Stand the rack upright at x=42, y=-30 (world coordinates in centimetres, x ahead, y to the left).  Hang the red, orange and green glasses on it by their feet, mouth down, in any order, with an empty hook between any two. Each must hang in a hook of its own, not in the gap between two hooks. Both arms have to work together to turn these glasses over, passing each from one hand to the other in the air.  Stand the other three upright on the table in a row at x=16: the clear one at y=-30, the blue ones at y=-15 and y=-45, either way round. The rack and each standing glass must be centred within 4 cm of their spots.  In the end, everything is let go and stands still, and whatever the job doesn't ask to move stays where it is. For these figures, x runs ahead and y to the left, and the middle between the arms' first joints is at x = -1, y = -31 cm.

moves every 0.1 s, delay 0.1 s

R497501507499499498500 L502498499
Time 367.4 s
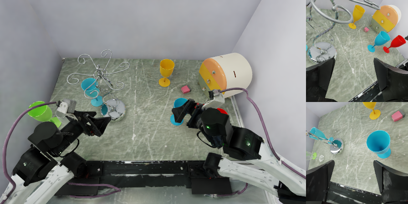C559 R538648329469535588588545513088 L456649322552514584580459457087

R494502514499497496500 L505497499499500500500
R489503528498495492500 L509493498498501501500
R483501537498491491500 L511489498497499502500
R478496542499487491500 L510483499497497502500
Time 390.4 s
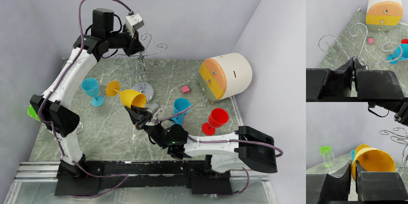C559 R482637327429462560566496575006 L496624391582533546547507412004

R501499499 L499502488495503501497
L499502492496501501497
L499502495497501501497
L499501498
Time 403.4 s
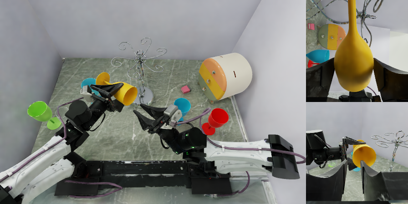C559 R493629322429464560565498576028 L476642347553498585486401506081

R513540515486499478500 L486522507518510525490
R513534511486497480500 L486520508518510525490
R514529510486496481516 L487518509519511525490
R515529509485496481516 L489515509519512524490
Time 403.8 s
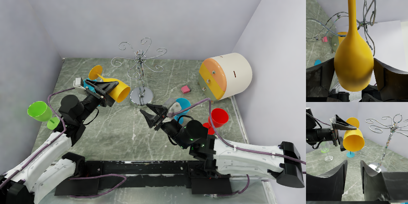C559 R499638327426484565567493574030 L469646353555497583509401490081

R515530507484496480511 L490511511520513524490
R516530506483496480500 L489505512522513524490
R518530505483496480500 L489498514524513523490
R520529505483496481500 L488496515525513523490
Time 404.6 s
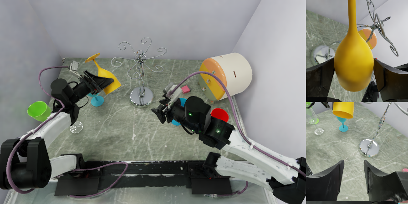C559 R510647334426525563563491577043 L458651367569497573544422456081

R522528502483496481500 L491501520523513522490
R523527501484496481500 L492501520522513521490
R524525501484496482500 L493500520522513520490
R525524501484496482500 L494500520521512520490
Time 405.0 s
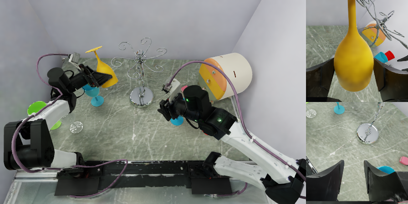C559 R517653337432546558561492579043 L454650376576497565552444436081

R526522501484496482500 L495500521520512519490
R526522501484495483500 L497501521519512518490
R526522501483495483500 L498502521518512517490
R527521500483495483500 L498504521517512517490
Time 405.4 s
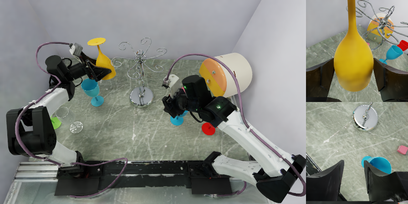C559 R524658340441563550560493580043 L453646385583497556553473420081

R525520499484496484500 L499504519516511515490
R524518498485496486500 L500505516514510513490
R521515496487496488500 L501507511510509511490
R518513497488497490500 L502509507507508509490
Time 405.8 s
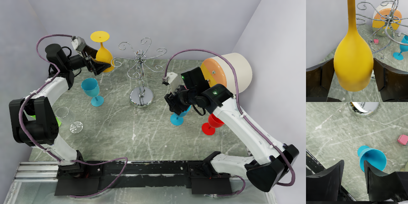C559 R531662342451578540557494582043 L452643393587499548548499412081

R515510496490497492500 L503509504504508507490
R513509496491497494500 L504510503502507505490
R513508497492498494500 L504510502501507504490
R511507497492498495500 L503511501500506503490
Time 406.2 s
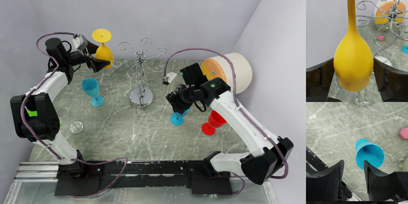C559 R535665342457584533555495583043 L452642397590500544544514411081

R510507498493498496500 L503510500499506503490
R510507498493499496500 L504509500499506503490
R509506497494499497500 L504509499497505502490
R506504496495499498500 L504510496495504501490
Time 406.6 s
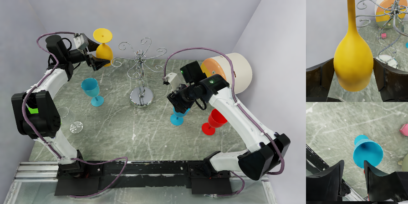C559 R537666343461587529554496584043 L452641400591501542541522411081

R504503496496500499500 L504512494493504500490
R503503497496500500500 L504513494493503499490
R503502497496500500500 L504511494493503499490
R503502498497500500500 L504511494493503499490
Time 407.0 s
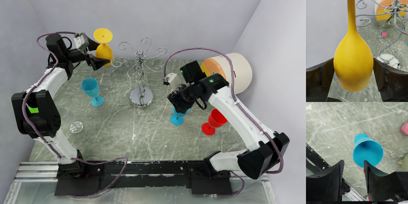C559 R537666343461588528554497584043 L452641400591502541540524411081

R502502498497500500500 L504511494493503499490
R501502497 L503509496494502499490
R500501498 L502506498496501499490
L501504499
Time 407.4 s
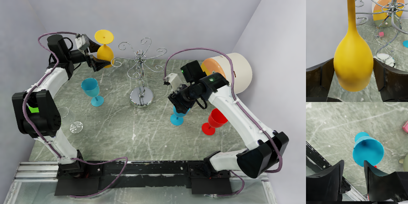C559 R538667342462589526554498584043 L453643399592503539538519409081

hold
hold
hold
R499507501 L503509498
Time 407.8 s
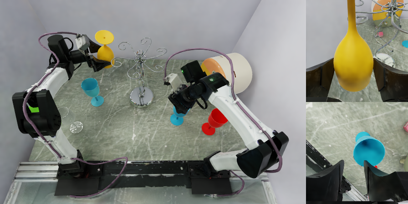C559 R538667342461589525554499584043 L453643399592503539538518409081

R498514502 L505516497
R496527504 L510523495
R494539505499501500500 L513523495500499499490
R494539505 L515521497
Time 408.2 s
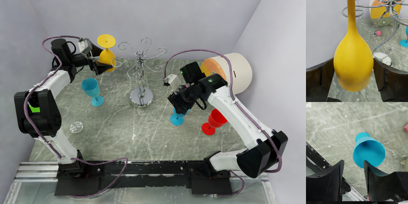C559 R538670342462589525554500584043 L455649397593504537537515408081

R493534507 L514518498502498500490
R493521507502502502500 L516510499503497500490
R494513505502502502500 L517504498504497500490
R496507503502502502500 L520497497505496500490
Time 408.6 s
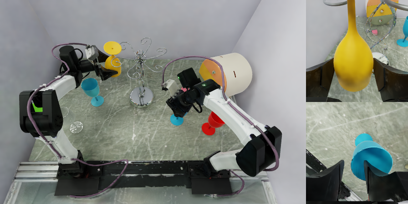C559 R537678343462589524554500584043 L461655394593504536535513407081

R497507501 L522491495506496500490
R498508498 L522488497506496500490
R499506498 L521486499507495500490
R498502499500501500460 L517484504507495499490
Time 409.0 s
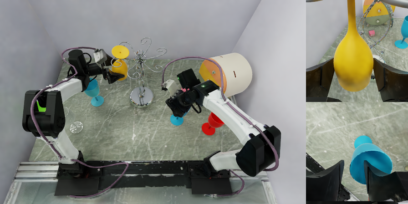C559 R537680344462589525555500584043 L469658392594504534534512407081

R498499500501500500460 L513486508506495499490
R499499499500500500469 L509485512506495499490
R500499499500500500495 L507486516506495499490
L507487519505495500490
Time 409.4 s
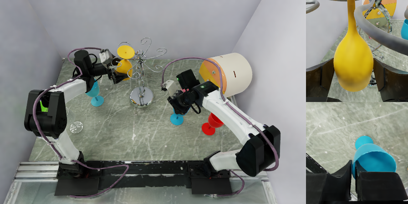C559 R536681344461589525555500583005 L475658392594504535534514407081

L507488521505496500490
L506488521505496500490
L505490519503496500490
R501496500 L505494519501496500490
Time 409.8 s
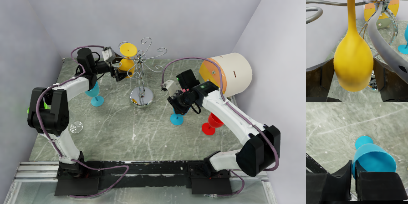C559 R536681344461589525556500583005 L477657395593503535535515407081

R501492499 L506497519499496500490
R501483500 L503496520499497500490
R500474500 L500496520500497499490
R500471501 L496494520501497498490
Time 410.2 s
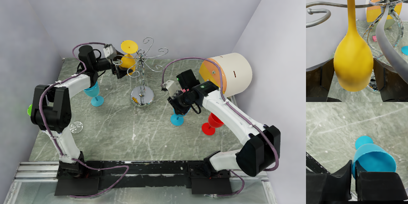C559 R537680343462589525556501583005 L478656399593502536535515408081

R500475501 L494492520503497497490
R501486498 L491491520503497496490
R502492497 L491490520504497496490
R501493499 L489488519503497496490
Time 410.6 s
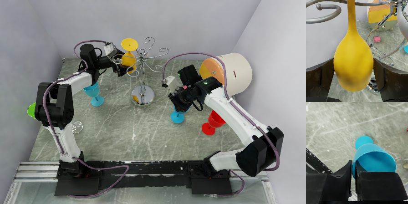C559 R536674344461588526556500583005 L479657403593501536535512407081

R500493501 L487481519505498495490
R500492502 L485478518506498495490
R499492502 L484478518506498495490
R499494502 L479484515505497495490
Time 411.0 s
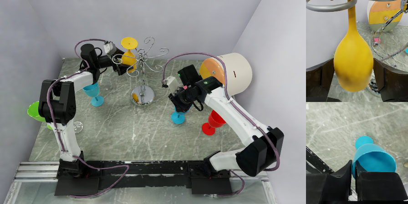C559 R537673343461589525556501583005 L478658406594499534534509406081

R500498501 L476488513504496495490
L479488509504496496490
L483491506503496497490
L487494502503497497490
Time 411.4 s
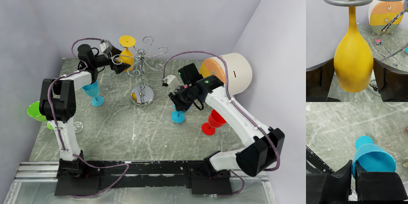C559 R537672343461588526556500583005 L475658408594496535535507407081

L488498500502497498490
L488500500502497498490
L489502500501497498490
L490502500501497498490
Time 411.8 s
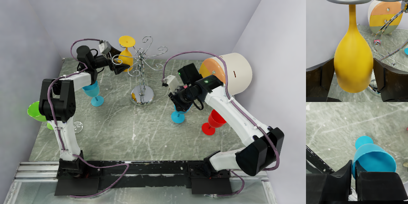C559 R537672343461589525556501583005 L474658407594494535535506406081

L491502501500497498490
L491502502500497498490
L491501503500497498490
L491501504501497499490
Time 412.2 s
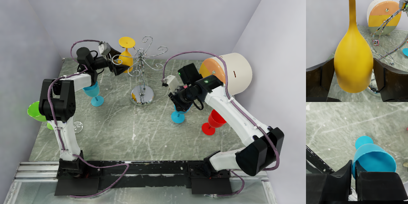C559 R537672343461589525556501583005 L474659406594493534535504406081

L491500504501496499490
L491500504501496500490
L491500504501496500490
L491501504501496500490
L491501504501497500490
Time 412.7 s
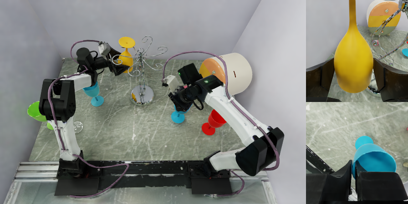C559 R537672343461589525556501583005 L474659406594493534535503406081

L492501503
L495501503
L497501502
L499501501
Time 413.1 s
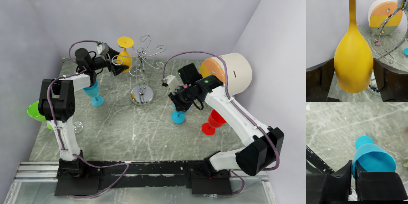C559 R537672343461589525556501583005 L472659406593492535536505407081

hold
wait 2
R497499493 L502498502
R494498486 L504496503500499499490
R490498472 L505493504
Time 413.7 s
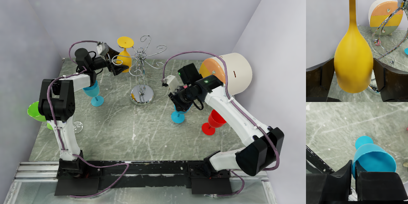C559 R536672343461589525555501583005 L472659406593492536536505407081

R487497460 L507489506500498499490
R488499452 L508486507501498499490
R490505450 L509485508
R492511451498504498496 L510485508500498498490
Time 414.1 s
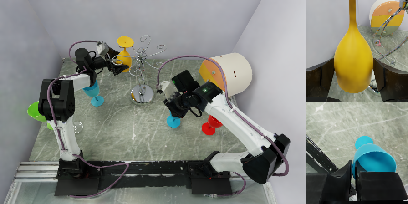C559 R530670333458587525551500586005 L472659407593492537538505407081

R494516455498505497496 L511484508
R497521465499506498496 L507482509502498498490
R500524475500507498496 L503481510503497498490
R503526488500507499496 L500480509505496498490
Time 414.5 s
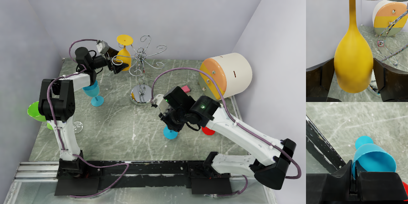C559 R526673319459588523550500587005 L471658409591493541541503409081

R503524496501506499496 L498480508506497498490
R502519501501505500496 L496484506506497497490
R502514501502503500496 L494488505505496497490
R502510500 L494489504504497497490
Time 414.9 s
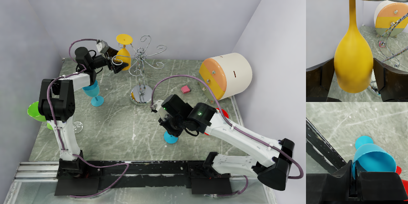C559 R526678317461589524553500585005 L470658410590492543543503410081

R503508500 L496493501503498498490
R504507499 L496494499503499498490
R504506498 L497494498503499498490
R504506498 L497495498503499498490
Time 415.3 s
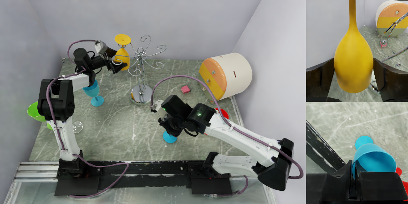C559 R525679317460588525553500585005 L469658410589491544544504410081

R505506498 L498497497502499498490
R504506498 L499498497
R503503499 L500500497
L501500497
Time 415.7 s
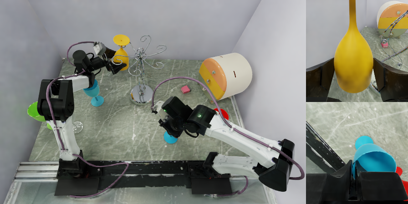C559 R527680317461588526554499584005 L468658410589489545546505411081

L502499497
L502499497
L502499497
L502499497
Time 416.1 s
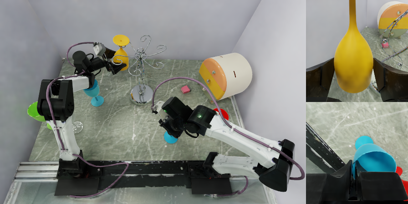C559 R527680317461588526555499584005 L467658410588489546546505412081

L502499498
L502499498
L502499498
L502499499
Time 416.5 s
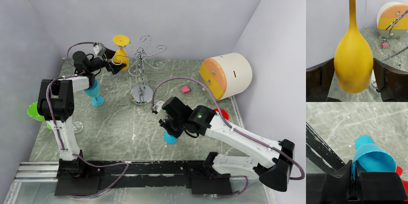C559 R527680317461588526555499584005 L467659409588488545546505411081

L502499499
hold
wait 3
R500501500499500500539 L501499499501500500514
R500501500500500500539 L501499499501500499507
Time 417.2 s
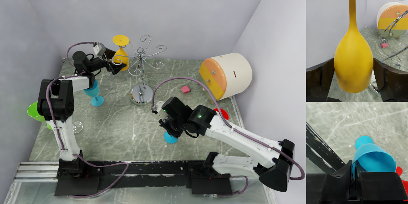C559 R527680317461588526555499584007 L467659409588488545546504411081

R500501500500500500534 L501499500501500499507
L501498500
L501496501
L501496501
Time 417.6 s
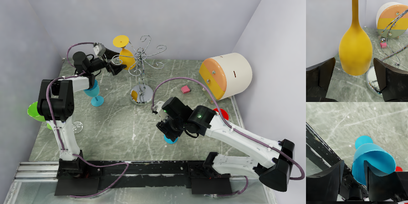C559 R527681317461588526555499584043 L468659409588489545546502411086

L501497501
R500496499 L497498499501500501500
R501493499 L493500497
R502482498 L482503491499500503500
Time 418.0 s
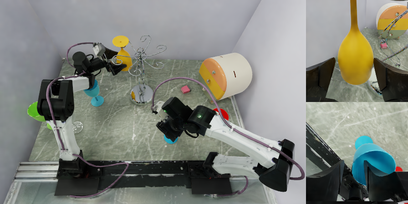C559 R527681317461588526555499584043 L468658409588488545546504411086

R503472497 L471505486498499505500
R504462497 L461504482497498507500
R505458496 L458498481497498508500
R507468495 L463493481496497509500
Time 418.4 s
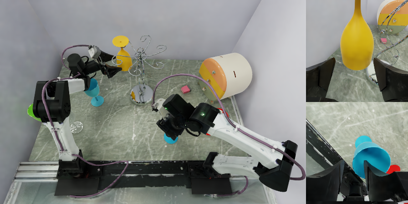C559 R526674317460587527555499584043 L459662406588492547547502412086

R509477494 L468495481493497509500
R508488494497500497500 L472500480489496509500
R506492496498500498500 L472504479486495509500
R504494497 L470507475484493509500
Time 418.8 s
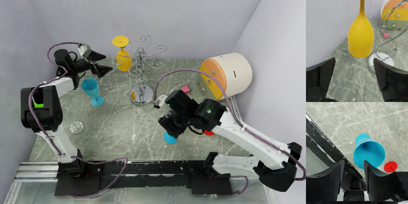C559 R528668316460588527555499584043 L449658402586501552552502414086

R502494498 L468506472483492510500
R502494499 L466504468484490511460
R501494499 L464503466484489512460
R501494499 L473501473488492510468
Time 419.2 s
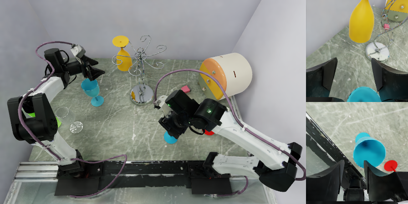C559 R528668316461588527555499584043 L440660394580516557559494419062

R500495500 L473502472489492510495
L472504470488491511500
L473504470489492510500
L469500467489491512500
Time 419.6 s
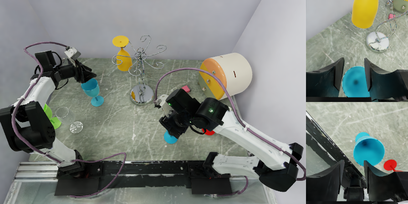C559 R528666316461588527555499584043 L431661386573530562567490426044

L468498466488491512500
L470498467489492512500
L469498465488492512500
L468498462487492512500
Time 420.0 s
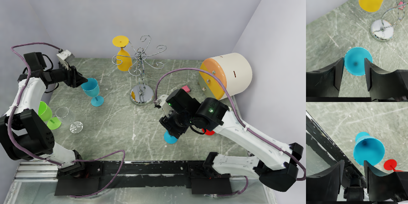C559 R529666316461588527555499584043 L422662378562544565575490435044

L470498464487493511500
L469495462486493512500
L469494460486493512500
L471494460486494511500
